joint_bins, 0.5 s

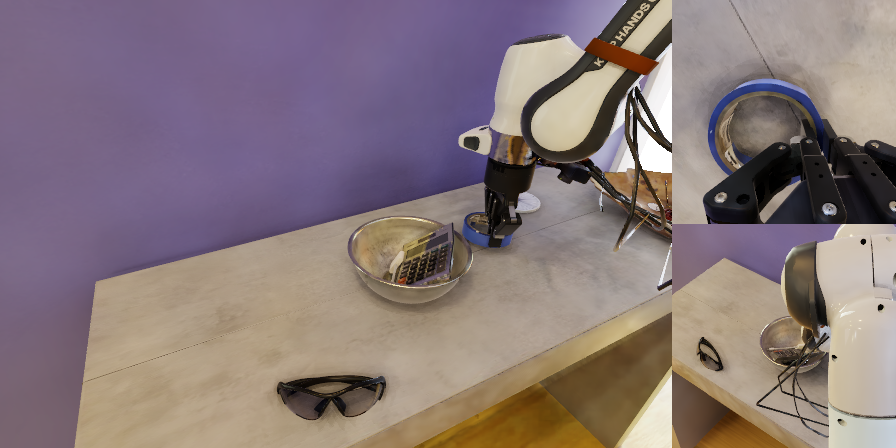R joints 38 35 -13 -123 14 156 -41, 508 212 26, 0 -3 -100, -83 56 -2, 11. Camera 146 761 439, 74 -42 -53, -50 -86 -2

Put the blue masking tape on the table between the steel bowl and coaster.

129 128 127 128 129 128 127 1
